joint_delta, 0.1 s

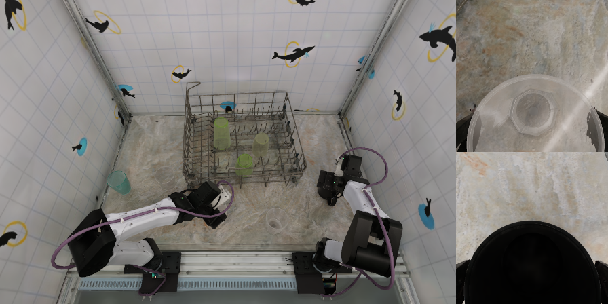R joints -17 74 39 -24 0 0, 292 -398 83, 49 -16 -86, -30 -95 0, 95. L joints -53 72 37 -26 0 -1, 178 72 80, 30 -39 -87, -79 -62 1, 82. Camera -171 15 971, 57 2 -82, 0 -100 -2

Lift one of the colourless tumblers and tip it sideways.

R499507493502500500501 L500500500500500500491
